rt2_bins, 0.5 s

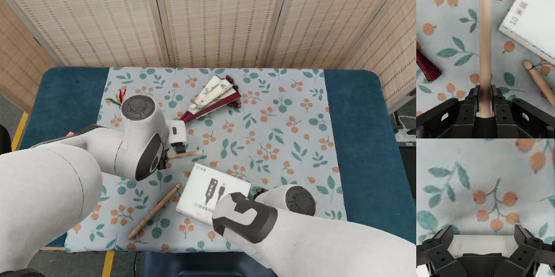R 307 -123 25, 4 17 -98, -95 30 1, 85. L 472 160 89, 2 1 -100, -98 -19 -2, 16. Camera 205 1 864, 40 2 -92, 2 -100 -1

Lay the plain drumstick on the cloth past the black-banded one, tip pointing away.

0 128 128 128 128 128 128 0 116 149 126 127 128 55 255
